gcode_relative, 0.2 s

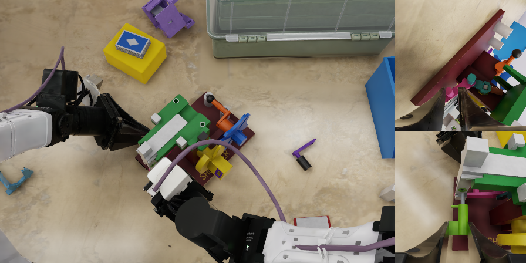R 201 63 84, 68 61 -41, 71 -69 15, 26. L 323 126 41, 23 -74 -63, 48 -48 73, 21. Camera 1 1 849, 38 1 -93, 0 -100 -1

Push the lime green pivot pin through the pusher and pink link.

T1 G91 G1 X0.0 Y0.0 Z0.0 A0.0 B0.0 C0.0 S0.4
T2 G91 G1 X-0.3 Y-0.2 Z0.2 A-0.1 B-0.1 C0.1 S21.4
